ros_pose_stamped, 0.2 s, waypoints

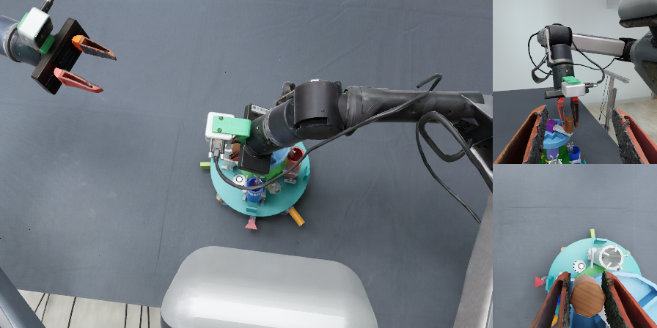R 384 62 284, -1 49 -87, 100 -1 -1, 21. L 441 266 423, -31 -94 13, -95 31 1, 46. Camera 159 23 1027, 26 3 -96, 10 -99 0
right_pose: {position: {x: 0.3844, y: 0.0616, z: 0.2837}, orientation: {x: -0.688, y: -0.679, z: -0.177, w: 0.185}}
right_gripper: {position: 0.0209}
left_pose: {position: {x: 0.4408, y: 0.2658, z: 0.4227}, orientation: {x: 0.389, y: -0.532, z: 0.438, w: 0.612}}
left_gripper: {position: 0.0455}

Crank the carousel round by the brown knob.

right_pose: {position: {x: 0.3990, y: 0.0707, z: 0.2827}, orientation: {x: -0.687, y: -0.680, z: -0.182, w: 0.181}}
right_gripper: {position: 0.0105}
left_pose: {position: {x: 0.4408, y: 0.2656, z: 0.4227}, orientation: {x: 0.389, y: -0.532, z: 0.438, w: 0.611}}
left_gripper: {position: 0.0465}
